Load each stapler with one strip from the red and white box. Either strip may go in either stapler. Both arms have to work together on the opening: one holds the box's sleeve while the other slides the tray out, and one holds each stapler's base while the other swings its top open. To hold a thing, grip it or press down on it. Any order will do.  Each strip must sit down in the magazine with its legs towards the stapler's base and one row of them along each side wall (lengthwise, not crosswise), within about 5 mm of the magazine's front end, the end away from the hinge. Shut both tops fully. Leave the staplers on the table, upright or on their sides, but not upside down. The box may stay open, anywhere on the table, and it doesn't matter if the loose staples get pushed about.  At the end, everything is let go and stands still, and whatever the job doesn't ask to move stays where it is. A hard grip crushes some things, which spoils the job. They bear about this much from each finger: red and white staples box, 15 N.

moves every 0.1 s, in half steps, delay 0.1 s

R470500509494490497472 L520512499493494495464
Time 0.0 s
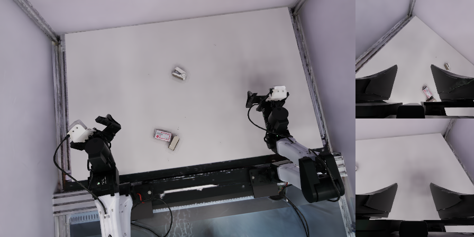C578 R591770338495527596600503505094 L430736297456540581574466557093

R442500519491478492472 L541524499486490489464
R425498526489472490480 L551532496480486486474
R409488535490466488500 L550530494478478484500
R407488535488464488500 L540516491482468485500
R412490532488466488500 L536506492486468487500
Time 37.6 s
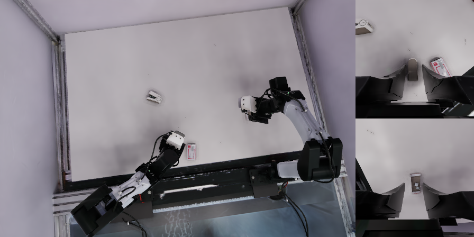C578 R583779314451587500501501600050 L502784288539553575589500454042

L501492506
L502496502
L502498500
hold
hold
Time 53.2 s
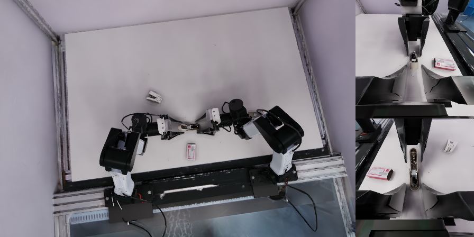C578 R524787302403522487487502599046 L509780301599510513513498401037

R497496504 L499498506
R497496504 L499498506
R515488507 L499498506
R533480510 L499498506
R549466510 L499498504
R561458508 L499500504
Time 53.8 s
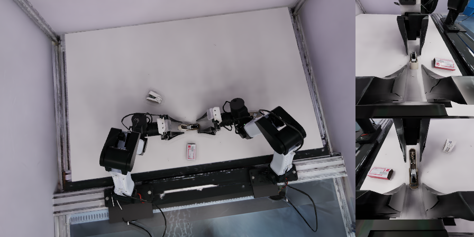C578 R526786303403522488488502599046 L509780301599510513513498401037

R563452500
R564448494500494500500
R562464490493504495500
R559478490487516492500
R554500491482530489500
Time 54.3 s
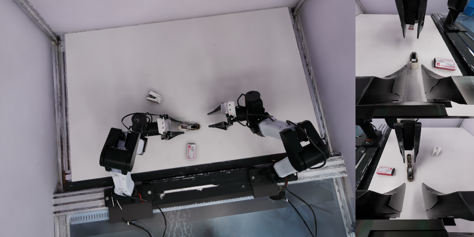C578 R537774307403521493493498600046 L509780301599510513513498401037

R552514494478540486500
R549518508476550484500
R549514520478556484500
R550512527478560484500
R552514527478562484500
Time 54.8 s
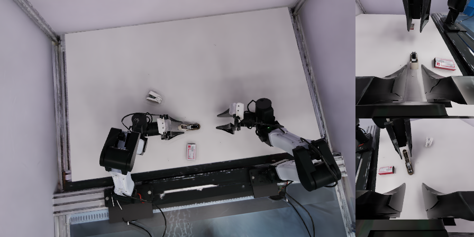C578 R545773306405528513515507599046 L509780301599510513513498401037

R554516527477562482500
R557518526477562482500
R561522524475564482500
R563526521475564482500
R564530519473564481500
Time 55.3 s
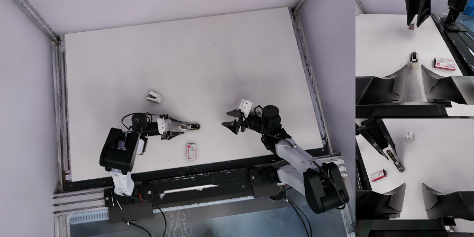C578 R553771309416537540547513587046 L509780301599510513513498401037

R562530518475564482500
R562530517475564482500
R562528515475564482500
R561526512475562482500
R562520517477562482500
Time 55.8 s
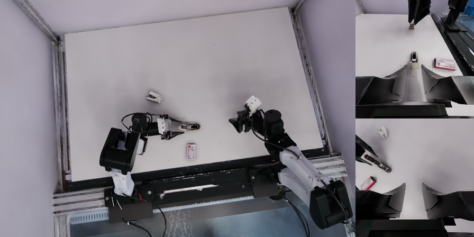C578 R563773312438549561576517563046 L509780301599510513514498401037

R559512520479562482500
R558500526485562483500
R556494528487562482500
R558492526487564482500
R560492526487564482500
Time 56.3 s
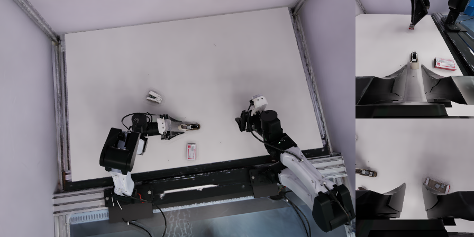C578 R572777313465563569593515533046 L509780301599510513514498401037

R563494525487564482500
R563498523487564482500
R561498520487564480500
R558498518487562480500
R558498518487562480500
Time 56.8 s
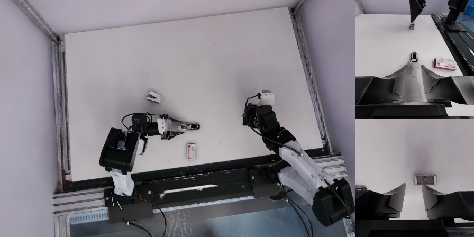C578 R581777315495573568600508499046 L509780301599510513514498401037

R550502515493548483491
R545508512496536485491
R535512510502522490482
R528512513504516490483
R524514512503510492487
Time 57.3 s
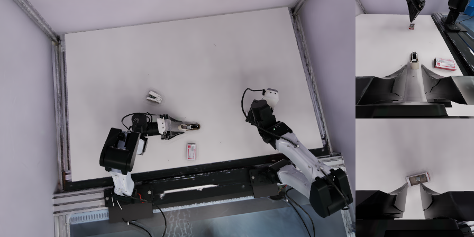C578 R586778316512577563598502478031 L509780301599510513514498401037

R524518512503510492500
R525522510503508492500
R523524510503508492500
R521518510503506492500
R518510511503506492500
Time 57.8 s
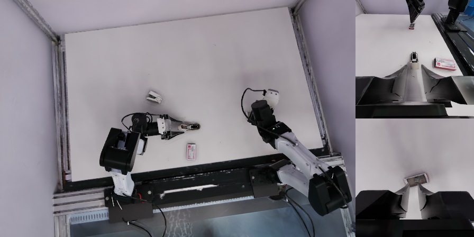C578 R588781316514577562597502476022 L509780301599510513514498401037

R516504511503506492500
R514504511503504492500
R515504509503504492500
R515504509503504492500
R515504507503504492500
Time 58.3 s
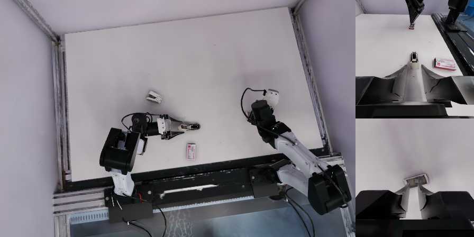C578 R588782317514576563597502475022 L509780301599510513514498401037

R513504504501504492500
R510502502
R506500501
hold
hold
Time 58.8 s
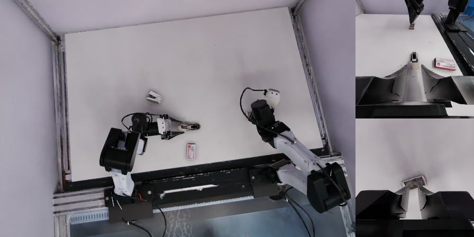C578 R590782318518575563596499473022 L509780301599510513514498401037

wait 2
R498506500
R498512500
R498518500
R498522498
R498516500
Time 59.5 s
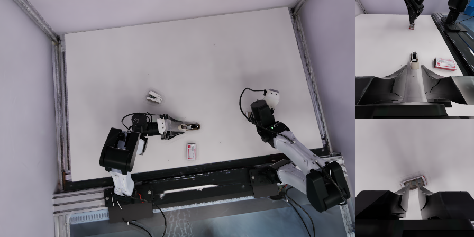C578 R590784318519575563596498473022 L509780301599510513514498401037

R498512502
R498510502
R498514500
R498516500
R498512500
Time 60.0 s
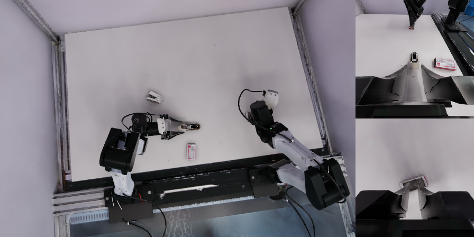C578 R590786318519575563596498473022 L509780301599510513514498401037

R498508500
R498504500
R498504500
hold
R498504498
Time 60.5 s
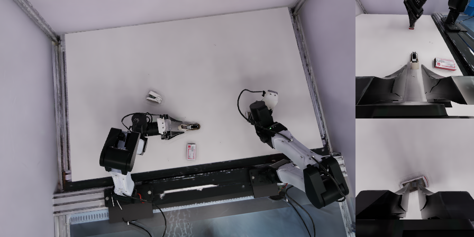C578 R590787318519575564596499473022 L509780301599510513514498401037

R498504498
R498502498
hold
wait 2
R498500500500500502494
R498500500500500502494
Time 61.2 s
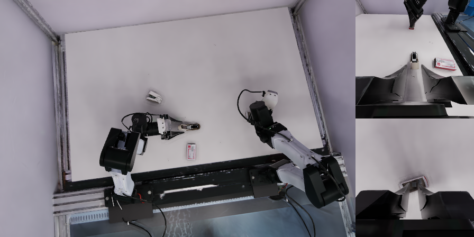C578 R590787318519575563596498473022 L509780301599510513514498401037

R498500500500500502489
R498500500500500502491
R498500500500500502492
R498500500500500502494
R498500500500500502495
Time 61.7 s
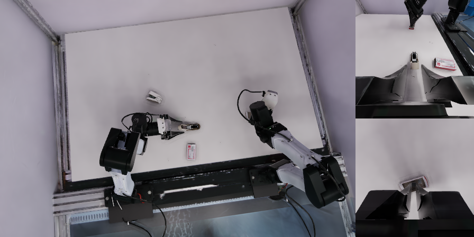C578 R590787318519575563596498473011 L509780301599510513514498401037

R498500500500500502495
R498500500500500502504
hold
R498494500
R500486500
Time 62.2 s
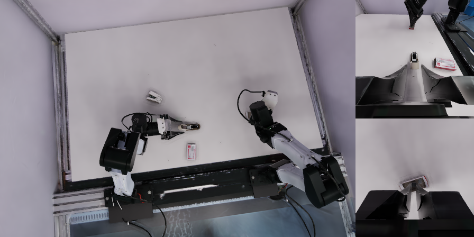C578 R590787318518575563596499474011 L509780301599510513514498401037

R500480500
R500472500
R498446502
R493418507
R463418504499494504500
R436434493492490509500
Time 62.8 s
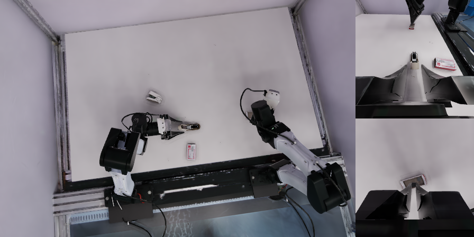C578 R589781318518575563596500474011 L509780301599510513514498401037

R435466479485488508500
R424486471481486507500
R420494470478488509500
R405492472480486511500
R424490479486490510500
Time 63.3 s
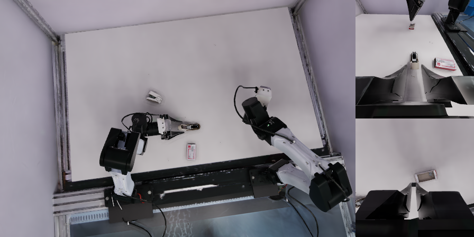C578 R576775316509580559598503482011 L509780301599510513514498401037

R424486481486490512500
R420486481486490512500
R404484480484486513500
R418486482488488512500
R420488479486488512500
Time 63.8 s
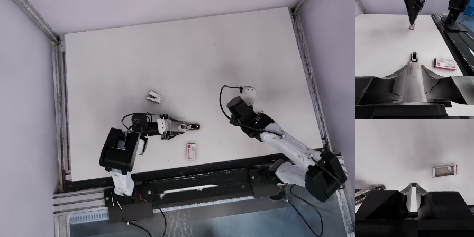C578 R561774313498585552599508490011 L509780301599510513514498401037

R418488478486488512500
R403486476484486513500
R418486480486488512500
R420486479486488512500
R419486476484488511500
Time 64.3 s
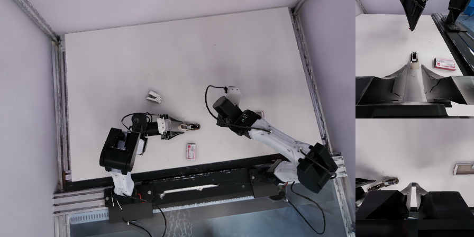C578 R547774310488589544599514497011 L509780301599510513514498401037

R403484474484484513500
R417486476486486512500
R421488475486486512500
R429488476486486510500
R427488476486486510500
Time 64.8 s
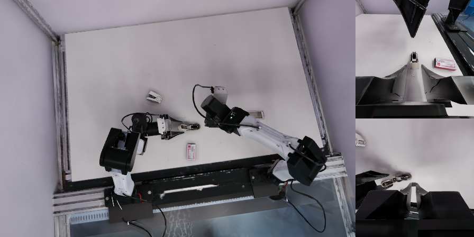C578 R533773307479591536598521503011 L509780301599510513514498401037

R431488476486486510500
R449488479488490508500
R464496484491494505500
R472502487495496503500
R479508490
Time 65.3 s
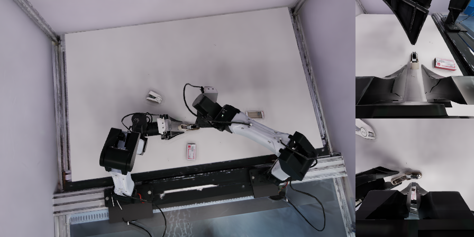C578 R524774306473592529596526507011 L509780301599510513514498401037

R481510495
R482508497
R484510497
R488514498
R492518497
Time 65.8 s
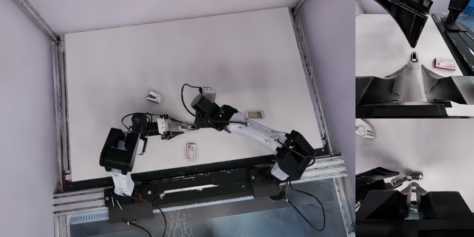C578 R523775306473592528596526507011 L509780301599510513514498401037

R497518495
R497514493
R495510493
R495508493
R497508493
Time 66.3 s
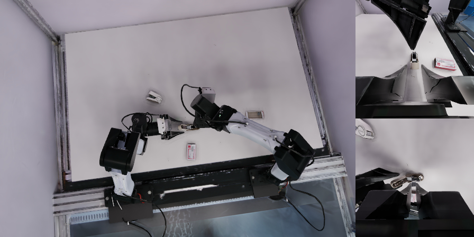C578 R522777306472592529596527507011 L509780301599510513514498401037

R497508491
R499506492
R499504494
R499502496
R497500495
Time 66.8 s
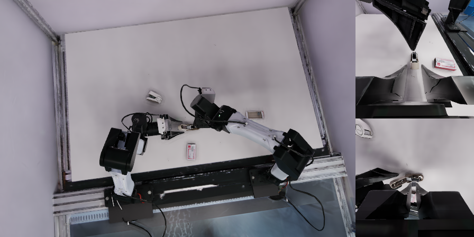C578 R523777306472592528596527507011 L509780301599510513514498401037

R499500496
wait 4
R496504499
R494510497
R492514497
R491516494500498500500
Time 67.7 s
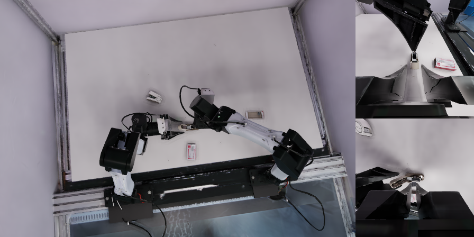C578 R522778305472592528596527508011 L509780301599510513514498401037

R490516496
R488514498
R492510499
R494506501
R498502502
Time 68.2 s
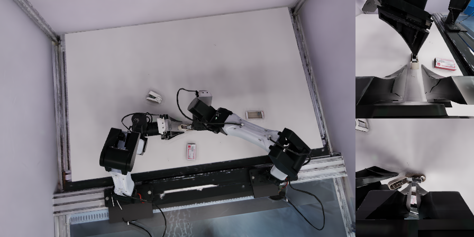C578 R521781304472592527596526510011 L509780301599510513514498401037

R497500504
hold
hold
R501504506
R503506509
R503506509
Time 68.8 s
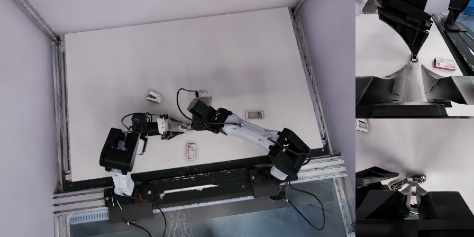C578 R520781304472592527596527509011 L509780301599510513514498401037

R505506507
R505506507
R505506507
R503508507
R503508505
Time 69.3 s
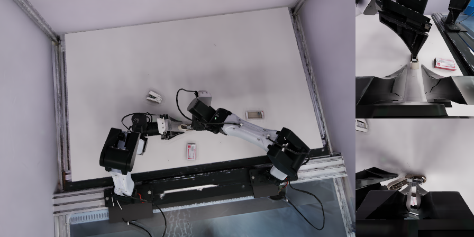C578 R520782304472592527596527509011 L509780301599510513514498401037

R503506505
R505502505
R503500507
R505500505
R503500505
R503500505
R504500503
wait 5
R503500505
R505500507500502498500
R505500507
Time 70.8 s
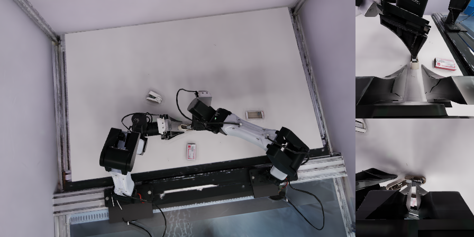C578 R520783304472592527596527509011 L509780301599510513514498401037

R503500507
R505500507500502498500
R505500507
R505500507
R505500507500502498500
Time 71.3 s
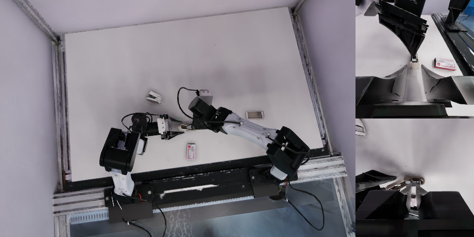C578 R521783305472592528596527508011 L509780301599510513514498401037

R503500505
R503502505
R502502500512500498500
R502502498523500498500
R500500498535500498500
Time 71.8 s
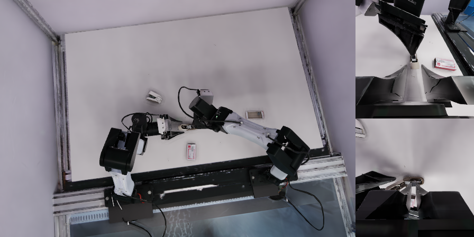C578 R522784306472592529596527507011 L509780301599510513514498401037

R500492500543500495500
R500492500546500493500
R500492498546500493500
R500492498545500495500
R500492498547500496500
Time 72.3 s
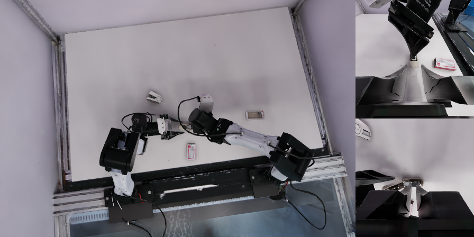C578 R522784305473583548596523514011 L509780301599510513514498401037

R500490500535500496500
R502488502523500496500
R501490504512500498500
R502490502509500497500
R502490502509500497500
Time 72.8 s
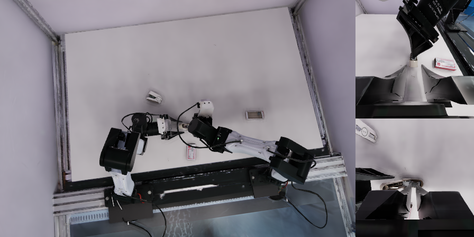C578 R522785305474576559596520517011 L509780301599510513514498401037

R502490500509500497500
R502490500507500497500
R500492500
R500494500
R500494500
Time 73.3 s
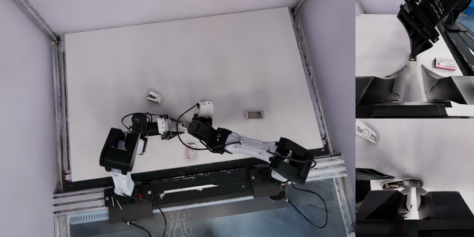C578 R522784305475574562597518517011 L509780301599510513514498401037

R500496500
R500496498
hold
hold
hold
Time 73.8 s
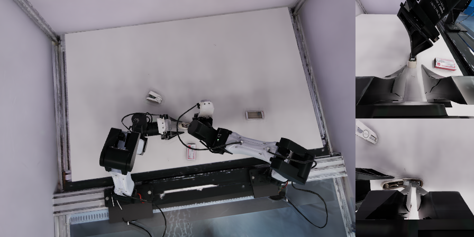C578 R522784305475574562597518517011 L509780301599510513514498401037

hold
R496500499
R496498499500500502514
R496500499500500502506
hold
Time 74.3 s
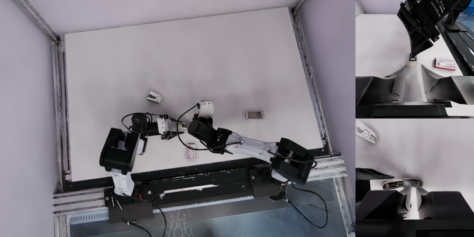C578 R522784305475574562597518517017 L509780301599510513514498401037

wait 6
R496492501
R496486501
R494480501
R493474503
R506456503
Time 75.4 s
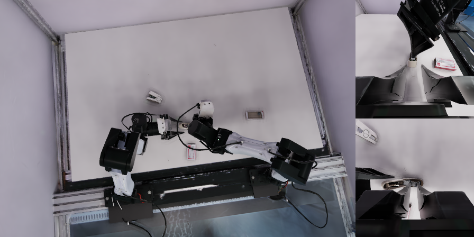C578 R523783305475574562597517517018 L509780301599510513514498401037

R513440504
R529440507500490498500 L502496502
R537448510499482494500 L502492502
R549474512495468483500 L501488504
R563498513492458474500 L503486507500498500500
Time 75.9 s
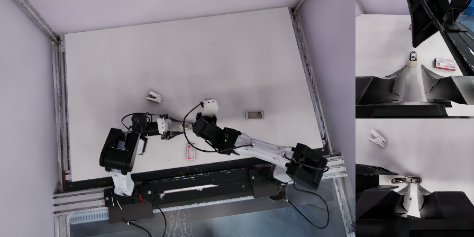C578 R525773305471573562596519522018 L509780301599510513514499401037

R568514507491448468500 L503488507
R571522502491442466500 L503492505
R569522497491438468500 L503496505494498499500
R567520497491436468500 L503500505494498501500
R565518497491436470500 L501502504494498501500
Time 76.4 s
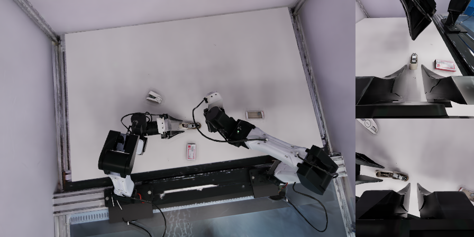C578 R536773308468579553589506545018 L509777302599509514514501401037

R563518496491436470500 L501502504
R566518495489436470500 L503502505
R566516495489436470500 L503502505
R565512497490436472500 L503500505
R561506498490434474500 L504498503
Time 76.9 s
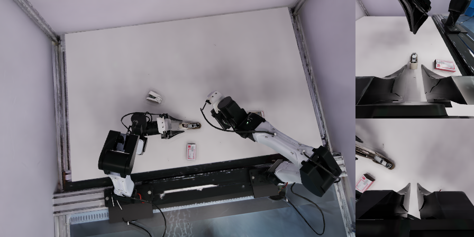C578 R549775310468586539570494571018 L509778302598510514515499401037

R559502502492434476500
R556498505492434476500
R554498507491436478500
R556502505490436478500
R556506503488436476500
